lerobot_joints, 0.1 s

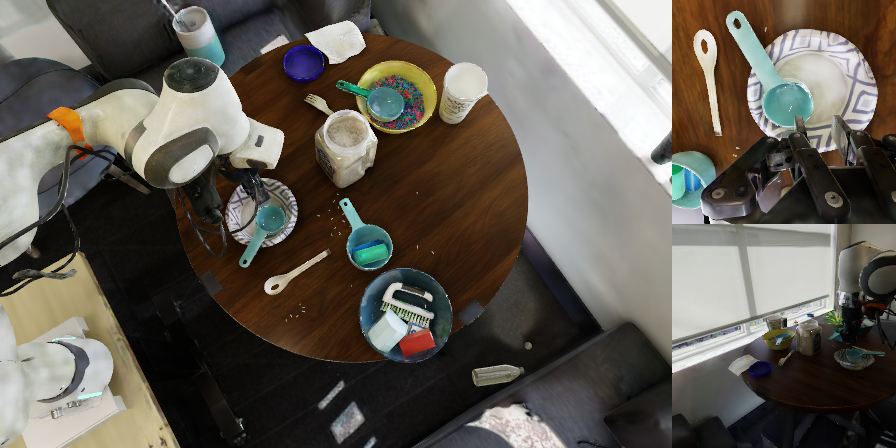R joints -11 0 19 -114 -11 114 12, 551 40 96, 1 -16 -99, -2 99 -16, 31. Camera 504 -317 968, 16 25 -96, 84 -54 0
{"j1.pos": -10.9, "j2.pos": 0.2, "j3.pos": 19.0, "j4.pos": -114.3, "j5.pos": -11.0, "j6.pos": 113.5, "j7.pos": 12.5, "grip.pos": 35}

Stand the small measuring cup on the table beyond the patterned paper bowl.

{"j1.pos": -11.0, "j2.pos": 0.3, "j3.pos": 18.9, "j4.pos": -115.1, "j5.pos": -11.0, "j6.pos": 114.7, "j7.pos": 12.4, "grip.pos": 34}
